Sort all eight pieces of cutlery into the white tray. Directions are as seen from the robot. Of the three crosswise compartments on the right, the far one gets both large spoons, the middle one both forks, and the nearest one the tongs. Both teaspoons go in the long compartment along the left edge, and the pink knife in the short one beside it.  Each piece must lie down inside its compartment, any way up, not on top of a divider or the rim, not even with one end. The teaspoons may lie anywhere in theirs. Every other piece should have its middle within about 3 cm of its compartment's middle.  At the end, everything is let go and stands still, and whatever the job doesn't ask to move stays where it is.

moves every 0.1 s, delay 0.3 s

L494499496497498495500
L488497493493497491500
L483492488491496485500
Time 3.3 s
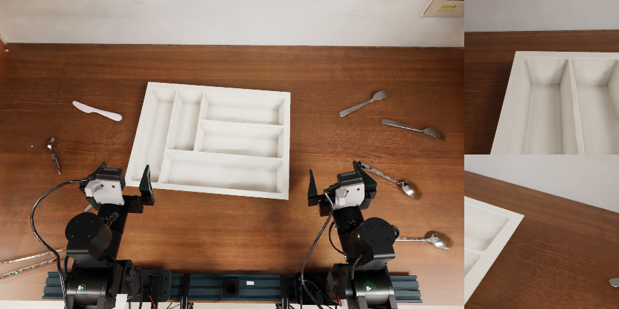C567 R558658310489514598596477514094 L442657309504518598600503495094

L485482485493497482500
L489484484493499480488
L492486484493501479488
L493487485493501480494
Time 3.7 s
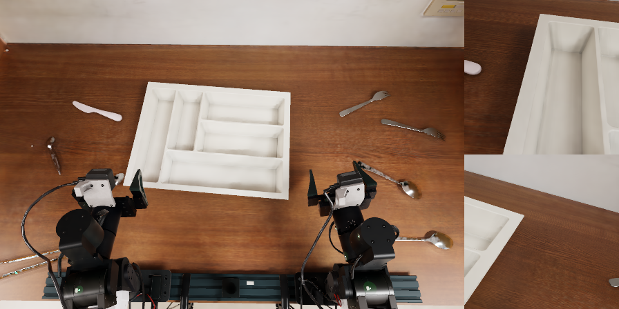C567 R558658310489514598596477514094 L435661306497532595600493505094

L494486487495502482500
L492487488496502485500
L489488489495501487500
L485489490495500490500
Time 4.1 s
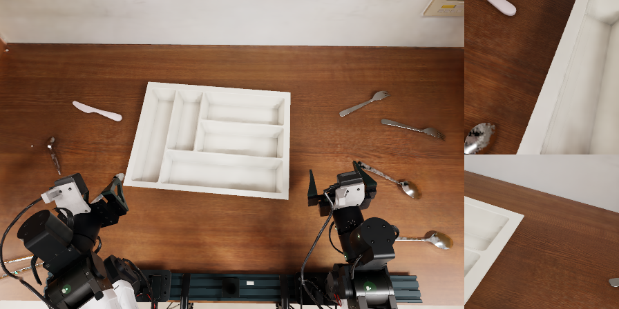C567 R558658310489514598596477514094 L427664299496549587593469522082

L481490490494498492500
L478493488493495493500
L476496487492494494500
L474499486490492494500
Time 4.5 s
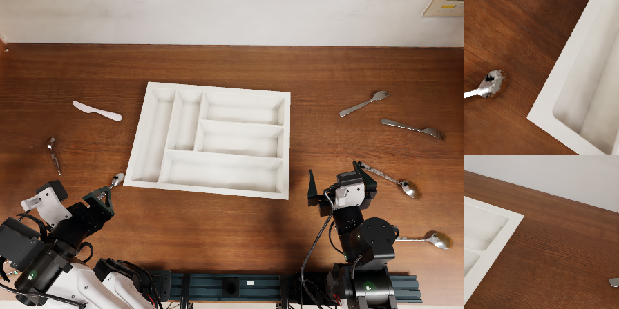C567 R558658310489514598596477514094 L423666293503562579580452535082

L472502484488490494500
L472504482487488493500
L471506481486487493500
L471506480485485492500
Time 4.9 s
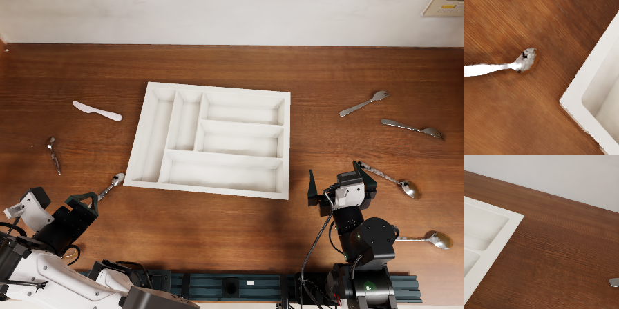C567 R558658310489514598596477514094 L416668288506570571568446549082

L471506480485483492500
L470506479484482492500
L470507478484481492500
L469506478484480493500
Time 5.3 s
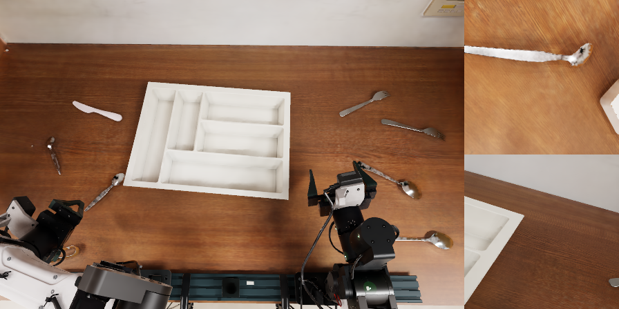C567 R558658310489514598596477514094 L409672283506580559554447565082

L469506479484479494500
L467505479484479496500
L466504478483478496500
L466504477483478497500
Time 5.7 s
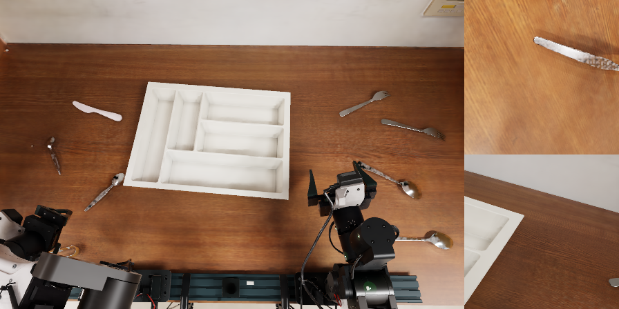C567 R558658310489514598596477514094 L403677277508589545535455582082

L466503477483477497500
L466503477483477498500
L466502477482477499500
L472513477482476500500
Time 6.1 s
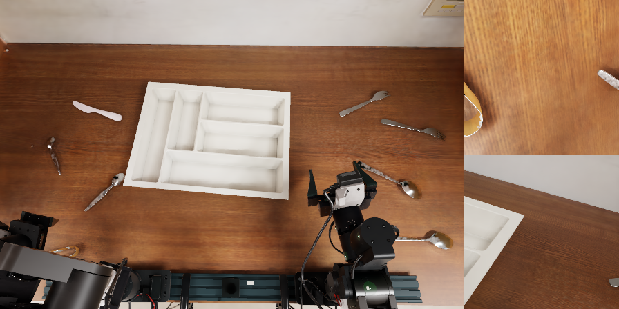C567 R558658310489514598596477514094 L396680272507595531516469594082

L478525478481476499500
L484531480483478499500
L491532482485481497500
L497525487488486498500
